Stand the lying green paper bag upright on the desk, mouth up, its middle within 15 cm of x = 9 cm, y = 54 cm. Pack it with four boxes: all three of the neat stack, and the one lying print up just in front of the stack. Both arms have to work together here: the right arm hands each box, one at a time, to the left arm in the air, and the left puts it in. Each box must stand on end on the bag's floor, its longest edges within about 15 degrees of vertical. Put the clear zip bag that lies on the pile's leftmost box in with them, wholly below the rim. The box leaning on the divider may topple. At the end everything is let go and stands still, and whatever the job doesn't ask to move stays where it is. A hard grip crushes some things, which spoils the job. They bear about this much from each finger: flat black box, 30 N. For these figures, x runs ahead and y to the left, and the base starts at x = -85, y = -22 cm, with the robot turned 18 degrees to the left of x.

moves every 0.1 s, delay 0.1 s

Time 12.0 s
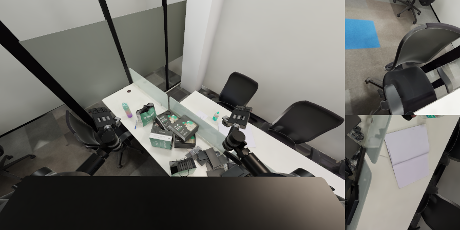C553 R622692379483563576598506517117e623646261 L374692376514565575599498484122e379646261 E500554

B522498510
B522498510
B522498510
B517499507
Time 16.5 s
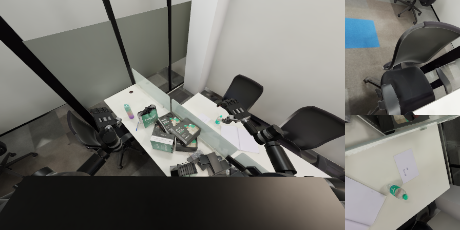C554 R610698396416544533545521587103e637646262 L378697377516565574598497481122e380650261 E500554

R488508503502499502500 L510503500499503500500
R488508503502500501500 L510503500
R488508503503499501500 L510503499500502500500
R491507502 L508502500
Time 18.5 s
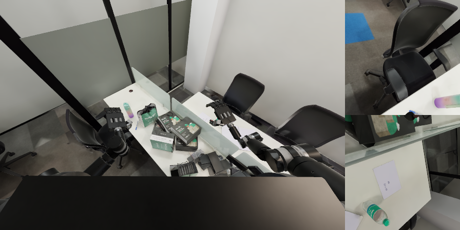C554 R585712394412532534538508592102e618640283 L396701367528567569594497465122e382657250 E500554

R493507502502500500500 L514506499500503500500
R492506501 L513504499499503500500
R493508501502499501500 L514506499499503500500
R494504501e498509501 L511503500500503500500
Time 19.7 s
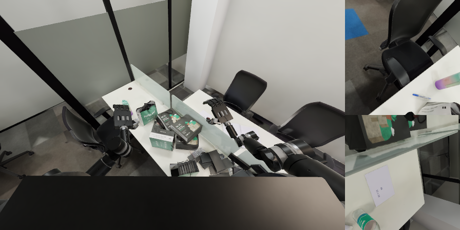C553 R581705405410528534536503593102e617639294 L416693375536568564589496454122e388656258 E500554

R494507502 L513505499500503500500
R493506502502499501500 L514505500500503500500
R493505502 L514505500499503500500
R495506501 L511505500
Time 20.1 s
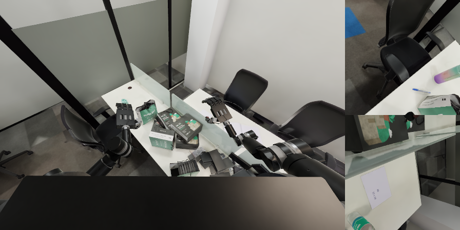C554 R575703403410527533535501594102e613639291 L418691371539568562587496450122e386656254 E500554

R494504501502499500500e497509501 L511503499500503500500
R494506501 L513504499500504500500
R493506501501500501500 L513505499
R493505501502500501500 L514505500500503500500
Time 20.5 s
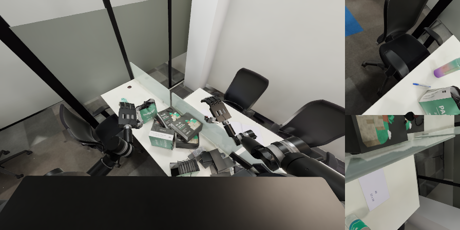C554 R574698402410526534535499594102e613635290 L425685371542569560584496446122e388653255 E500554

R494506502 L514505500500504500500
R495505501 L510504500
R495504501501499501500 L511504500499502499500
R494505501 L513504499499503500500
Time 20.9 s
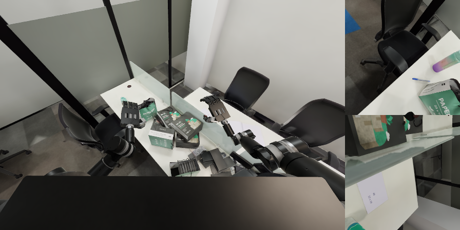C554 R571698402409525533533498594102e612638290 L429685368543569558583496444122e391655253 E500554

R494507502502499500500 L514505499500503500500
R493505502e498514500 L514504500500503500500
R493507502502500501500 L514506500500503499500
R494504501 L510503500
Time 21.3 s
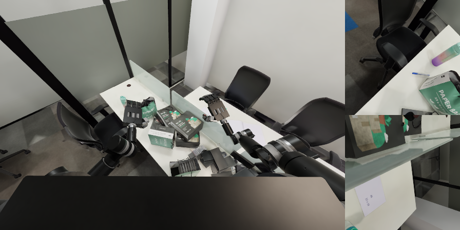C554 R567694403408523533533496594102e610636291 L434681369546569556580495440122e391653254 E500554

R495506501 L510505500500502500500
R494504501502499500500 L513503499500503500500
R494505501 L514504499499504500500
R494506501501499501500 L514505500499504500500
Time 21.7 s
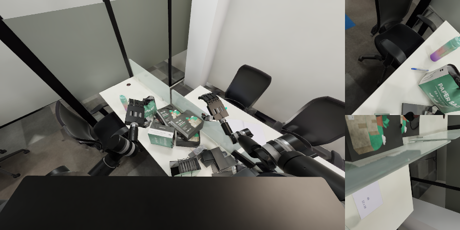C554 R566691404409522534533494594102e608635291 L439678370549570553577495436122e391653257 E500554

R493505501502499501500e500513500 L514504500
R495506501 L511505500500502499500
R496505501 L511504500500503500500
R494504502502499500500 L512503500500503500500
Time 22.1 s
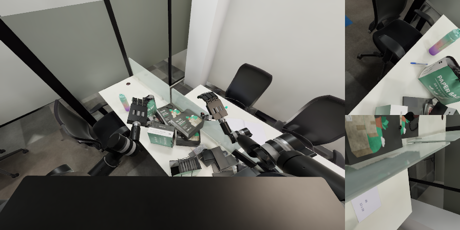C553 R563688406408521533533492594102e606634293 L444674371551570550574494433122e393651260 E500554

R494506502 L514504499500503500500
R494506501501500501500 L514505500500503500500
R494505501501500501500 L514505500500503500500
R495504501 L511504500500502500500
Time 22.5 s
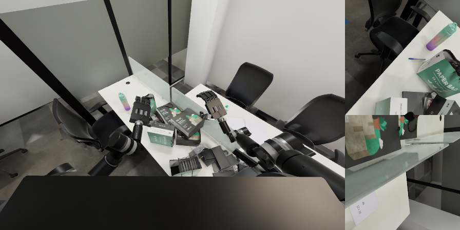C554 R562688404408519533532491594102e607635291 L451673369553570548571494429122e395652259 E500554

R495504501502499500500 L511504499499503499500
R494504501 L513504499499503499500e498509511
R495506502501500501500 L513505500500503500500e499509512
R494505502e499513499 L513503500500503501500
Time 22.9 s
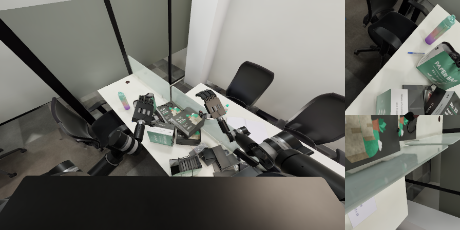C553 R558686408407519533532489594102e603636295 L454672372556570545568493427122e394653265 E500554

R495506501502499501500 L514505500500503500500
R495504500 L511504500
R496505501 L511505500500502499500e498505512
R494504501501500500500 L513503499499503500500e496505515
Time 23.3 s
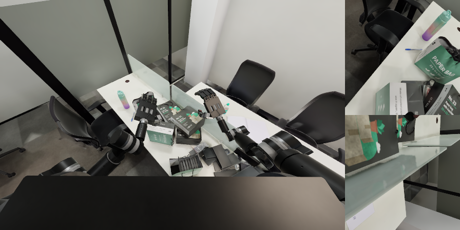C554 R555683404407517532531487594102e602635290 L459669367557570543565493424122e395651263 E500554

R495506501502500500500 L513503500500504501500
R495506501e492507505 L514504500500504500500
R494506502501499501500e490505506 L513505500500503499500
R494503501 L510504500e499502514
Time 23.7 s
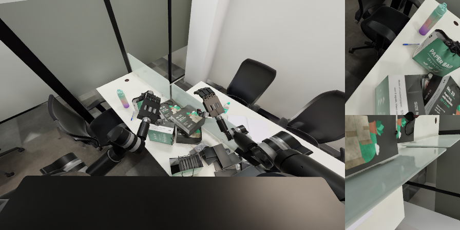C554 R556679406407516533531486594102e604634291 L467665368559571539561493421122e397648270 E500554

R495505501501500500500 L511505500500502500500e498503517
R495504501502500500500 L512504501500503501500
R495506501e494509503 L513507500499503500500
R495506501501499501500e493507504 L513506499499503500500
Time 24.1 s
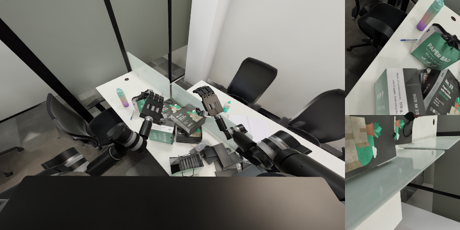C553 R553673408407515534532484593102e601629293 L471658371561571536557492418122e395641279 E500554

R494504501 L513505499500503500500e499504516
R496505501501500500500 L510505500e497500515
R495503501e497510501 L508506501500502501500
R494505501502499500500 L510510500500503500500
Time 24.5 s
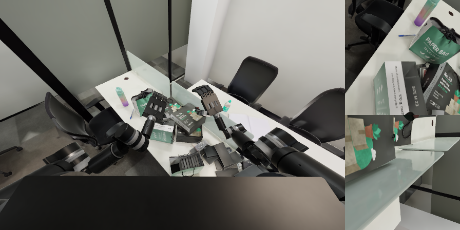C554 R551677407406514531529483594102e601634293 L477663367561571535556492417122e399646277 E500554

R493505501 L509510500
R495507502501500501500 L510512500500502500500
R495505501501500501500 L510511500500503500500e501507509
R495504501 L507509500e499504508
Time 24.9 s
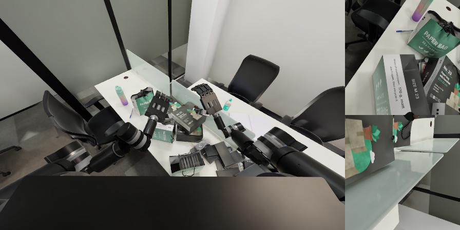C553 R549674410406513530528481594102e602633297 L482663369563571533553492416122e402644281 E500554

R496504501501500500500 L505510500
R495503501502499500500 L505512500499501500500
R495506501 L505514500
R494505501501500501500 L504514500500501500500
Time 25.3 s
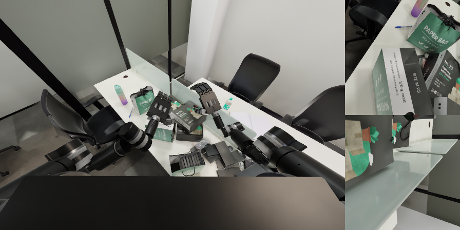C554 R548671407406512532529480594102e599633293 L484663367564571530550491414122e400643282 E500554

R494505501502500501500 L505514500
R496504501 L504512500500501500500
R496504501 L502512500
R495504501501499500500 L500513500
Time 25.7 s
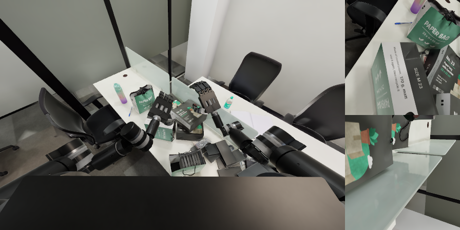C554 R545667408406511531528478593102e598631294 L485663367564571530550491414122e401642281 E500554

R494504502e499514501 L500515500e501517497
R495506502502499501500 L501516500
R493505500 L501515499
R496505501 L500513500
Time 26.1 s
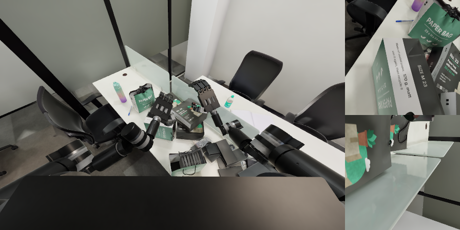C553 R542665410405510530527477593102e597631295 L485665368564571529550491414122e401643282 E500554

R495503501 L500512500
R495505501502500500500 L500515500
R495504501e500513501 L500514499e500517497
R496506501501499501500 L500514500
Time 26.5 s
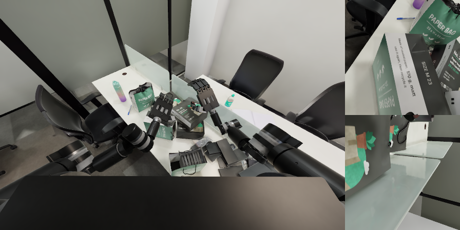C554 R538662409405509530527475593102e592629295 L482665367564571529550491414122e398642280 E500554

R496504501 L500513500
R496504501 L500512500
R497502501501500500500e498507501 L500508499
R498503501 L500508500
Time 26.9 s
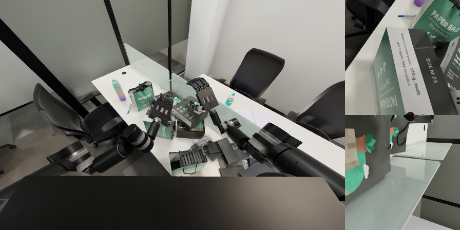C554 R538662409405508530528475593102e593630295 L484669367564571529549491413122e399645279 E500554

R496503500502499500500 L500508500e501511496
R497503500 L500508500
R498503500 L500508499
R498501501 L500506500
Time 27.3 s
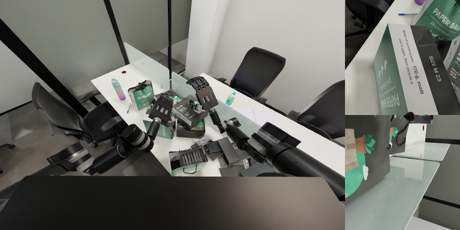C554 R539653412405508529526473593102e595623299 L486662369564571530550491414122e403638280 E500554

R498502501 L500506500
R498502500 L500505500
R498502500501500501500 L500505500
R498501500 L500504500
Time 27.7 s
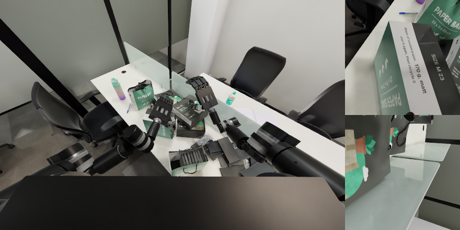C554 R534658409404507529526473593102e591629295 L482669365564571530550491414122e400644275 E500554

R499502500 L500505500
R499501501 L500504500
L500503500
R499501500 L500503500
